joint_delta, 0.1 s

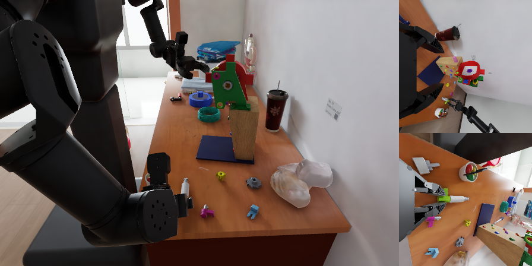R joints 140 -111 -79 -74 -17 -37 16, 273 -291 23, 20 70 -69, 98 -6 21, 20. L joints 81 102 18 -107 54 -49 -3, 354 209 248, 57 -80 -21, -81 -58 1, 85. Camera 307 -780 552, 3 86 -51, 100 -4 -1

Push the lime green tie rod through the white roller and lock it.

R500500500500500500500480 L500500500500500500500497
